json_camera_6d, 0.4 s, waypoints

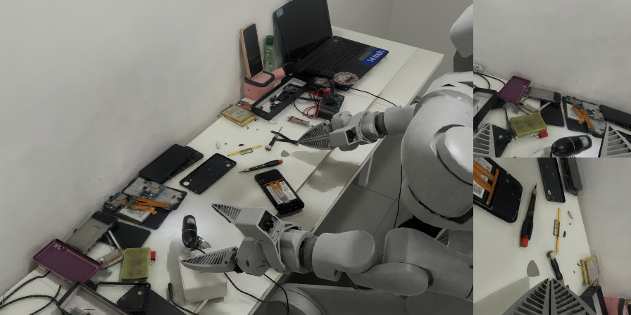R 186 -48 1419, -71 14 69, -31 -94 -12, 0. L -67 151 987, -77 -2 64, 43 -76 49, 119. Camera 926, -1 -78 -63
{"right": {"position": [0.186, -0.048, 1.419], "rotation": [-0.634, 0.301, -0.713, -0.308, -0.943, -0.124], "gripper": 0.000}, "left": {"position": [-0.067, 0.151, 0.987], "rotation": [-0.472, -0.651, -0.594, 0.428, -0.758, 0.492], "gripper": 0.119}}

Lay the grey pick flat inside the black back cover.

{"right": {"position": [0.175, -0.038, 1.441], "rotation": [-0.554, 0.535, -0.638, -0.479, -0.831, -0.282], "gripper": 0.000}, "left": {"position": [-0.067, 0.151, 0.987], "rotation": [-0.472, -0.651, -0.594, 0.428, -0.758, 0.492], "gripper": 0.119}}
